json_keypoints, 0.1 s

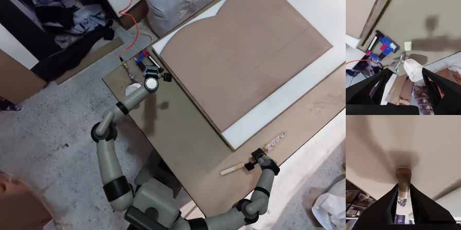R 499 -442 16, 28 -17 -94, 37 93 -6, 26. L 526 365 214, 2 21 -98, -89 -44 -12, 80. Camera 266 63 1128, 16 9 -98, 51 -86 0
{"right": {"points": [465.6, -421.5, 129.0, 490.8, -463.7, 17.2, 508.1, -421.2, 14.5]}, "left": {"points": [523.5, 339.6, 331.6, 481.8, 343.0, 208.6, 570.3, 387.1, 220.2]}}

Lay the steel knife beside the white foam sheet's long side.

{"right": {"points": [465.6, -421.5, 129.1, 485.8, -475.6, 18.0, 512.7, -409.1, 13.7]}, "left": {"points": [527.1, 345.7, 285.9, 483.8, 352.1, 165.5, 563.4, 393.1, 172.5]}}
